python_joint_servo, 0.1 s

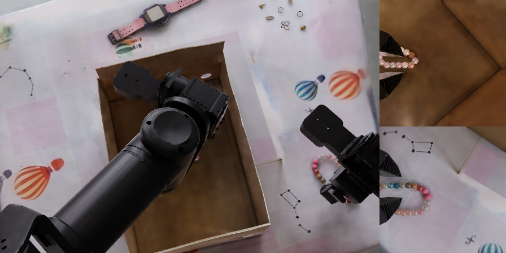R joints -38 -58 82 -106 -90 48 -36, 253 -243 33, 8 3 -100, 49 -87 1, 30. L joints -41 6 -74 -63 127 -11 75, 412 -3 36, 5 5 -100, 69 -73 -1, 24. Camera 156 61 966, 28 -9 -96, -29 -96 0
right.servo_j([-0.665, -1.009, 1.435, -1.858, -1.578, 0.834, -0.637])
right.gripper.move(0.030)
left.servo_j([-0.719, 0.109, -1.290, -1.100, 2.220, -0.184, 1.304])
left.gripper.move(0.024)

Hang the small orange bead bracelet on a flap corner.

right.gripper.move(0.029)
left.servo_j([-0.716, 0.093, -1.296, -1.074, 2.217, -0.194, 1.285])
left.gripper.move(0.025)
